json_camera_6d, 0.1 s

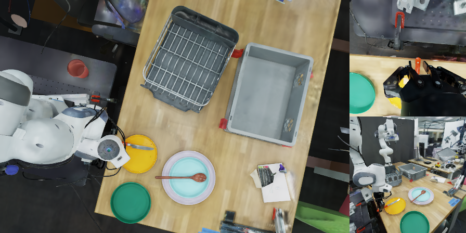R -283 120 1167, -20 4 98, 17 -98 7, 44. Camera 1207, 0 -6 -100
{"arm": {"position": [-0.283, 0.120, 1.167], "rotation": [-0.965, -0.176, -0.194, 0.165, -0.984, 0.072], "gripper": 0.044}}

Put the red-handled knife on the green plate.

{"arm": {"position": [-0.281, 0.117, 1.178], "rotation": [-0.963, -0.185, -0.196, 0.176, -0.982, 0.063], "gripper": 0.044}}
